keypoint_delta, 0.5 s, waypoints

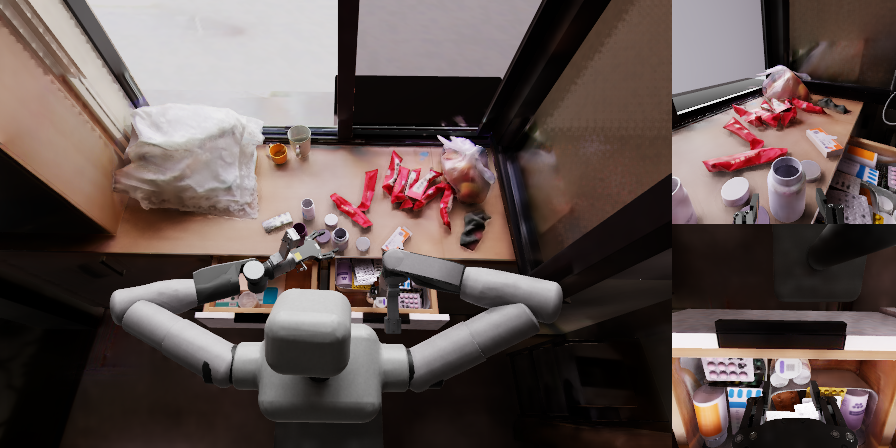R 148 1115 318, 0 100 0, -100 0 2, 46. L -27 1050 481, 80 26 54, 56 0 -83, 70. Camera 1298, 0 89 46, 100 0 0

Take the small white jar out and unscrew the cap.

R499552501497501501506501500 L488501499505499412558500446
